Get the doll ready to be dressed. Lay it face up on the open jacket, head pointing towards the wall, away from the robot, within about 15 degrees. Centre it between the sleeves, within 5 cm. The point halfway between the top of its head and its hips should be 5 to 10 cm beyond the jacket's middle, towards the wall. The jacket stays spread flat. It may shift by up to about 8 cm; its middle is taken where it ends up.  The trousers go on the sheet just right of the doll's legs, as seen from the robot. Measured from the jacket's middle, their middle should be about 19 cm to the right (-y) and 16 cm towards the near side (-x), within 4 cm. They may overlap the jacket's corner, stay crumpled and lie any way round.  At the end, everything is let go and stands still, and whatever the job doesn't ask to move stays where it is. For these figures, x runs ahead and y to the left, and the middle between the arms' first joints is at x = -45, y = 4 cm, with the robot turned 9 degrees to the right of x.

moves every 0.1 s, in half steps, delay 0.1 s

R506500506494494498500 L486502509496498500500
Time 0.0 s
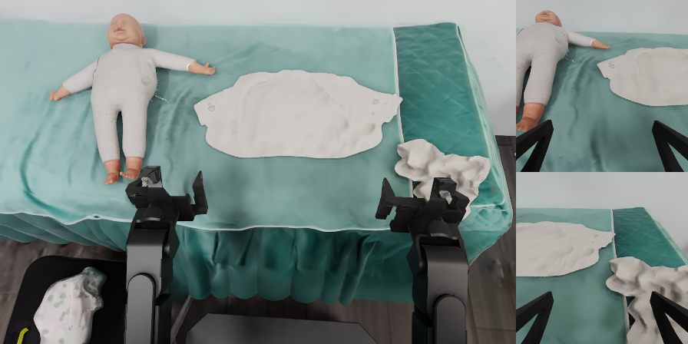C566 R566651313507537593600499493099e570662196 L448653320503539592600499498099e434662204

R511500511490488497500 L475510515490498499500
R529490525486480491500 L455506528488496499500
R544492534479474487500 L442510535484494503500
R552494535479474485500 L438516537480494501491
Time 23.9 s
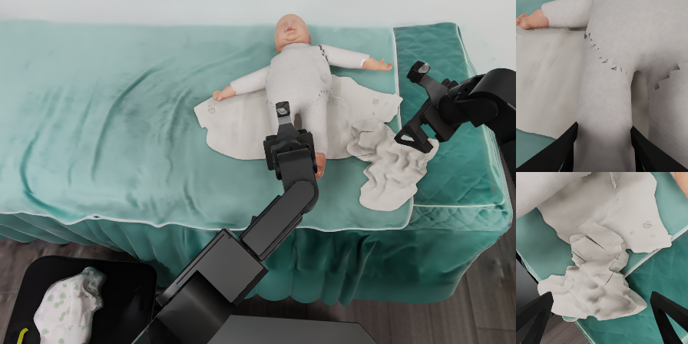C566 R569648343469590529567500574099e611611257 L505668348492569572599494516042e458645262

L499556474487502511490
L499556474486500509490
L499556474486500509490
L499556474486500507490
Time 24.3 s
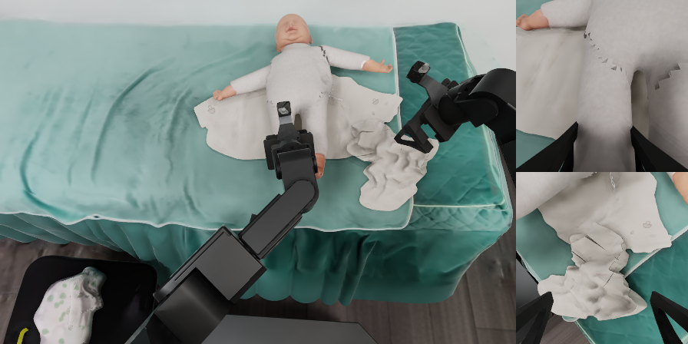C566 R569648343469590529567500574099e611611257 L505669348492569572599496515042e458644263

L499546478488500507490
L497540480490500505490
L497536482492500502490
L495532482492498502490
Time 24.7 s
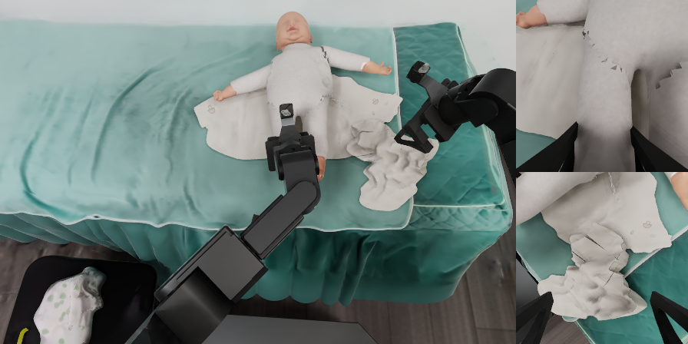C566 R569648343469590529567500574099e611611257 L505670347491570571599498514042e458644263

L497530482492498502490
L497528484492498500490
L495522486
L495518490
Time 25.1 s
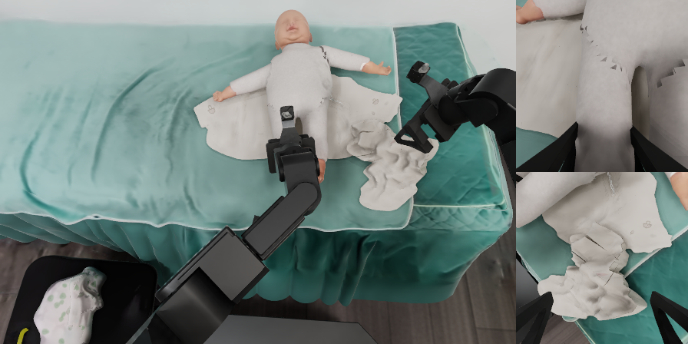C566 R569648343469590529567500574099e611611257 L506672346490571570599499514042e458644263

L496512492
L496512494
L498510494
L498508496
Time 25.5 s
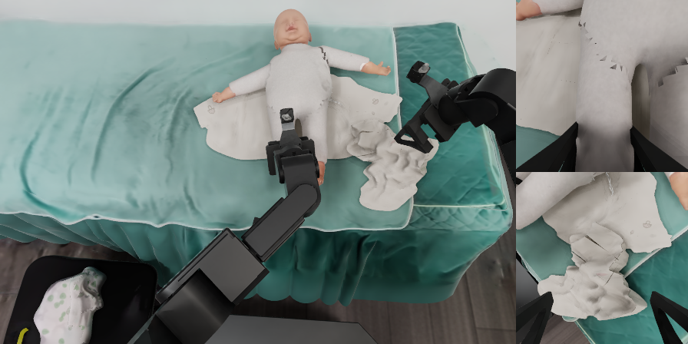C566 R569648343469590529567500574099e611611257 L505673346490572569599500515042e458644262

L498504498
hold
L498500500500500500522
L498498500500500500522
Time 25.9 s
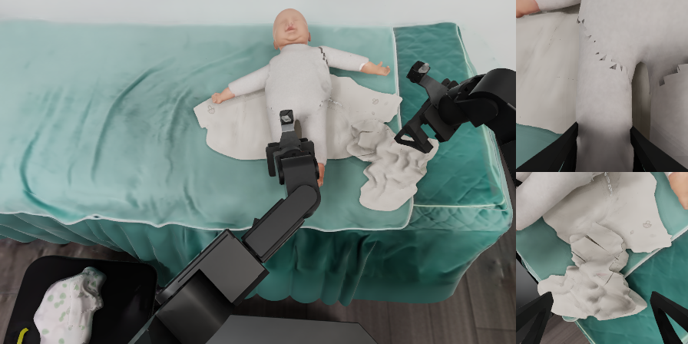C566 R569648343469590529567500574099e611611257 L505674345490572568599500515042e458645262

L498498502502500500520
L503478514508502500500
L505474516508502500500
L503474514506502500500
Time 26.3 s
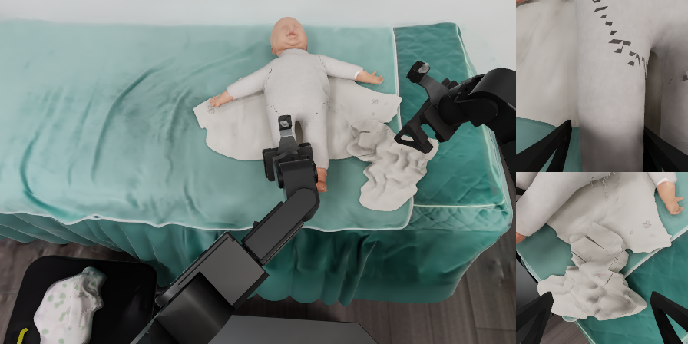C566 R569648343469590529567500574099e611611257 L505678343489574566599500516062e458645261

L505476514506502500500
L503464510
L503450510
L506420508508502500500
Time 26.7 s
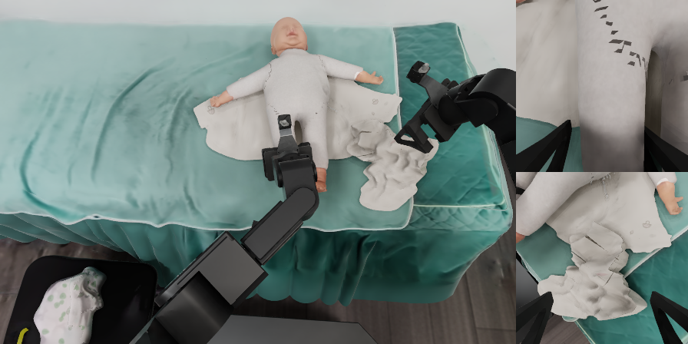C566 R569648343469590529567500574099e611611257 L504677343489575565599501516062e458645261

L512398505508502498500
L518378499512504497500e480462547
L520368493514504497500e479456551
L521372481518508499500
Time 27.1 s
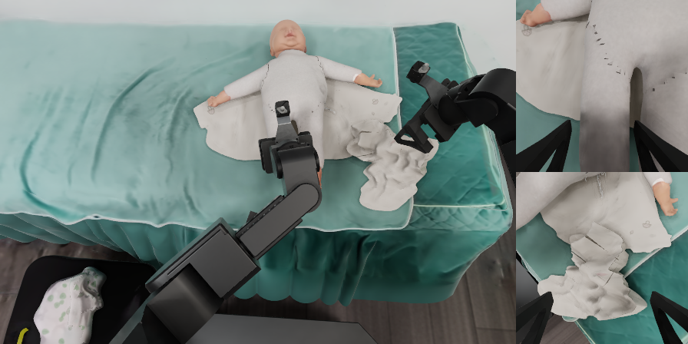C566 R569648343469590529567500574099e611611257 L503662342487575565598501518062e454641267

L524386467518506499500
L524414463516506499500
L523428471514508499500
L515454483510506499500
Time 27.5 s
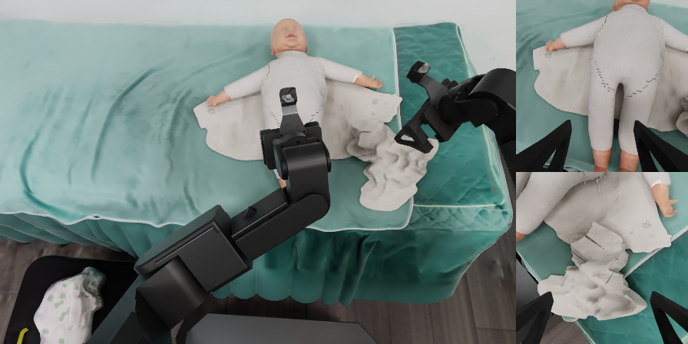C566 R569648343469590529567500574099e611611257 L503639338485565575599505516062e452637271

L521494479497502488500e528528469
L523504483498504496500e519514485
L517494489
L518492491
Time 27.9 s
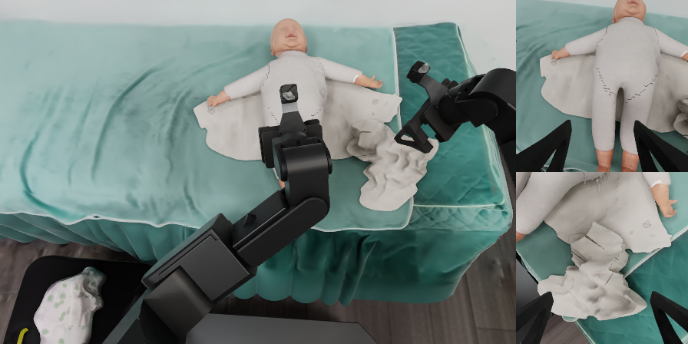C566 R569648343469590529567500574099e611611257 L504640336487566574599502516062e454640268

L518492491
L514494493
L508498496
hold
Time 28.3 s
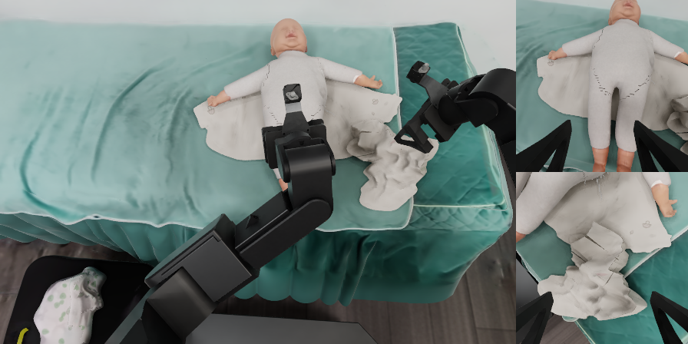C566 R569648343469590529567500574099e611611257 L506638335488566574599500515062e455640268

hold
hold
hold
hold
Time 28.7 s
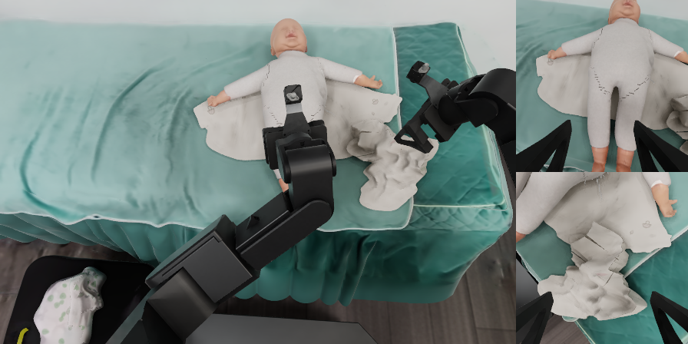C566 R569648343469590529567500574099e611611257 L506639335489566574599500515062e455640268

hold
hold
hold
hold
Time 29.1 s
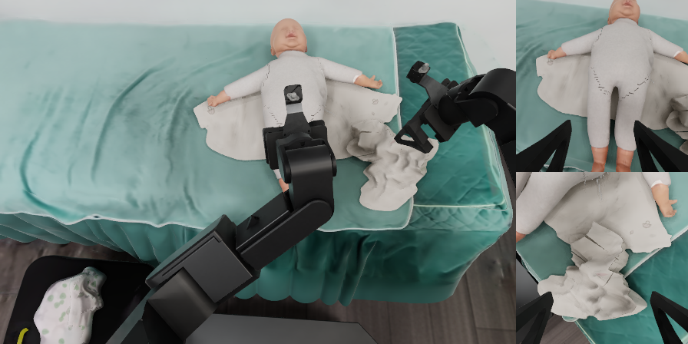C566 R569648343469590529567500574099e611611257 L506639335489566574599500515062e455640268

hold
hold
hold
hold
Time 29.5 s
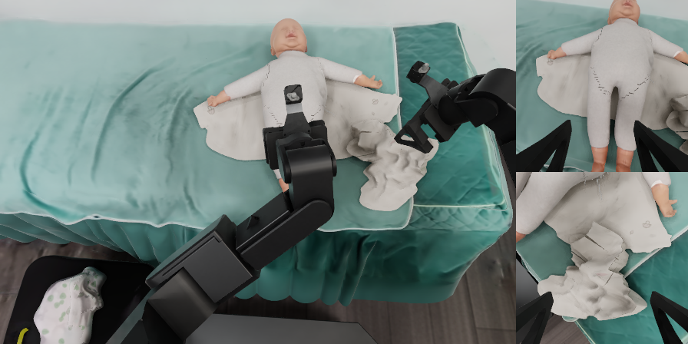C566 R569648343469590529567500574099e611611257 L506639335489566574599500515062e455640268

done
